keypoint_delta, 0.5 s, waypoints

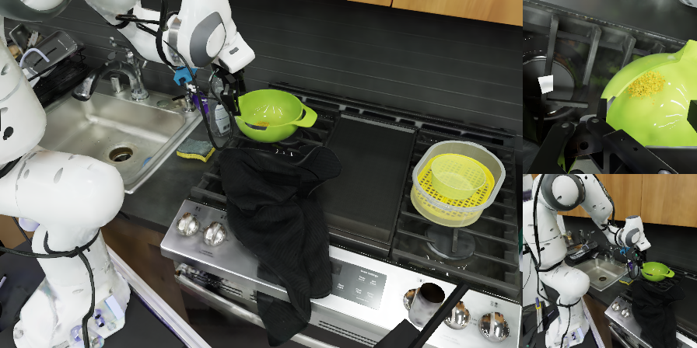R -55 576 917, 17 95 25, 12 -28 95, 78. Camera 816, 0 67 75, 100 0 0

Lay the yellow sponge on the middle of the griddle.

R358585580503488447506524462
